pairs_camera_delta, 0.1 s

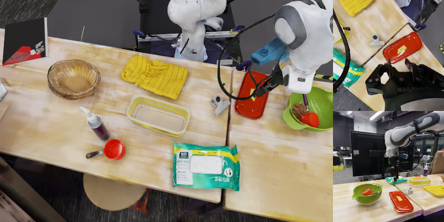R 354 -77 807, -9 31 95, 81 -53 25, 55. Camera 821, 0 -46 -89

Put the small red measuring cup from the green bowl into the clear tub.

position x=+36 y=+15 z=-9 rotation rx=+1.8 ry=-6.6 rz=-7.2 grip=-4
